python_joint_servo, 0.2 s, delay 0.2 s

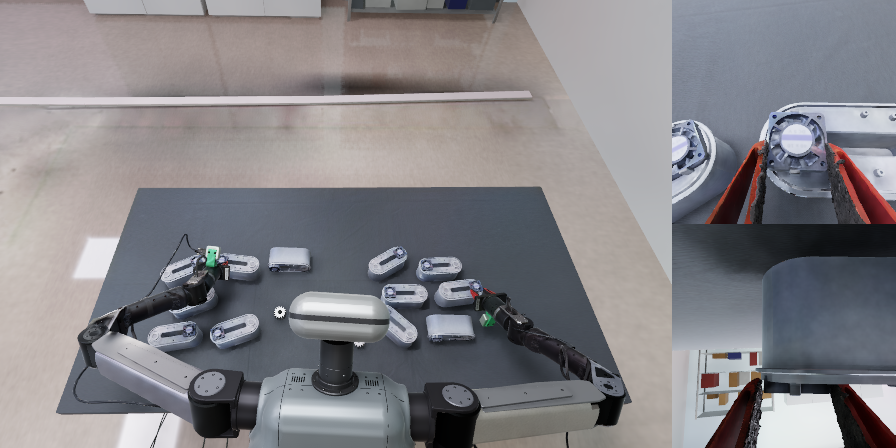R joints 4 97 -70 -95 -16 -89, 451 -480 106, 78 20 -59, -22 97 5, 38. L joints -12 110 -65 79 45 -79, 499 421 100, 78 0 -63, -5 -100 -5, 39. Camera -129 7 1303, 57 1 -82, 5 -100 2
right.servo_j([0.076, 1.690, -1.221, -1.658, -0.282, -1.557])
right.gripper.move(0.038)
left.servo_j([-0.214, 1.928, -1.139, 1.383, 0.789, -1.372])
left.gripper.move(0.039)

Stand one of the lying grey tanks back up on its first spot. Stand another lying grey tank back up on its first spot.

right.servo_j([0.057, 1.702, -1.222, -1.702, -0.293, -1.564])
right.gripper.move(0.000)
left.servo_j([-0.191, 1.932, -1.159, 1.425, 0.767, -1.436])
left.gripper.move(0.000)
